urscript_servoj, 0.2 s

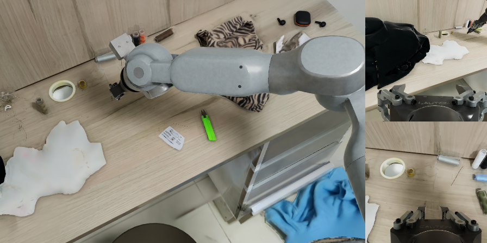R joints 30 69 -77 65 132 -31 38, 720 -57 43, 50 11 -86, 15 -99 -3, 28. L joints 138 -49 -111 -122 -58 29 47, 296 440 204, 74 -33 -59, -40 -92 2, 101. Camera 85 102 977, 44 -24 -87, -48 -88 0
servoj([0.5278, 1.2082, -1.3455, 1.1381, 2.2965, -0.5433, 0.6545]) # right
rq_move(185) # right
servoj([2.4106, -0.8525, -1.9431, -2.1309, -1.0182, 0.5088, 0.8125]) # left
rq_move(0) # left

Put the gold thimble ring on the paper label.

servoj([0.5127, 1.2890, -1.3570, 1.0164, 2.2212, -0.5531, 0.5592]) # right
rq_move(184) # right
